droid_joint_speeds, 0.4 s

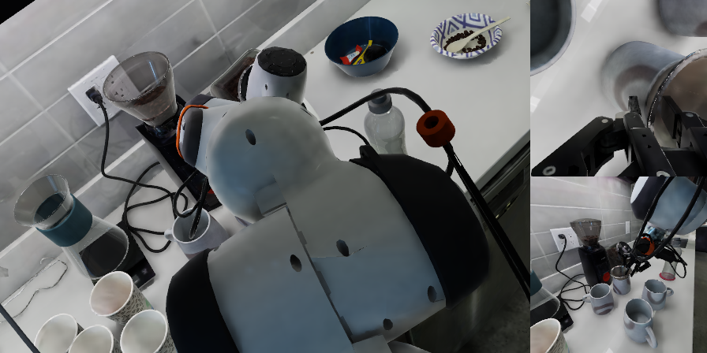R joints 41 17 -8 -115 37 142 7, 523 399 100, 3 43 -90, 0 90 43, 27. Camera -1 -1 846, 54 39 -75, 23 -92 -31

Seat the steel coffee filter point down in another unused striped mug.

[0.00, 0.00, 0.00, 0.01, 0.00, 0.00, 0.02, 1.00]
